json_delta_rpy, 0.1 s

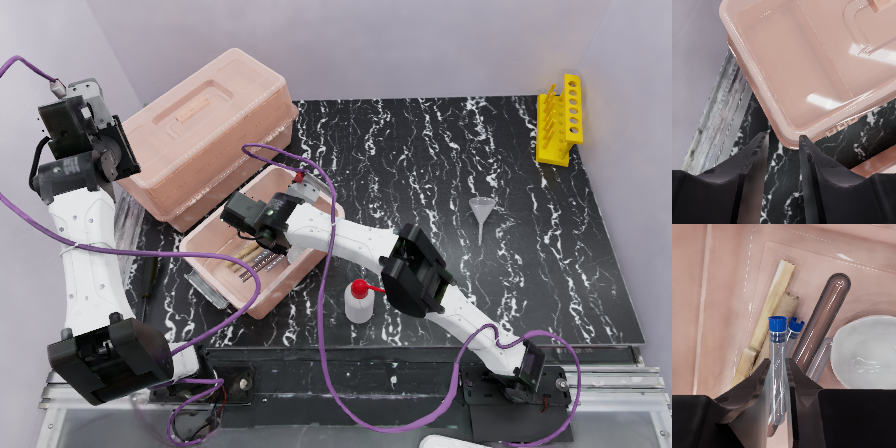R 304 176 65, 59 2 -81, -43 -84 -33, 10. L 336 427 297, 76 27 -59, 35 -94 1, 26. Camera -176 11 941, 50 3 -86, 1 -100 -3

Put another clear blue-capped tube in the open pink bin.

{"right": {"position": {"x": 0.2, "y": 0.2, "z": 0.6}, "rotation": {"roll": 0.0, "pitch": -0.1, "yaw": 0.0}, "grip": 0.00}}
